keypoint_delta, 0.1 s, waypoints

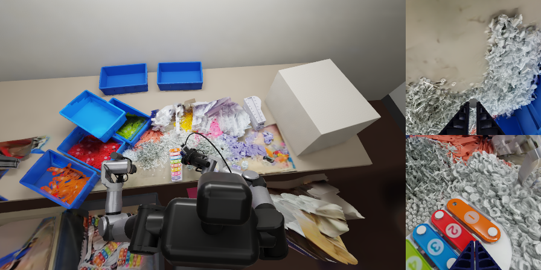R -122 1231 532, -69 50 52, 60 0 80, 4. L -431 1194 412, -12 96 27, -96 -18 21, 10. Camera 1284, 2 88 48, 100 -2 0

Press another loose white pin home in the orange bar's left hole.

R505485495472500463528500537 L524493507503494518481494514
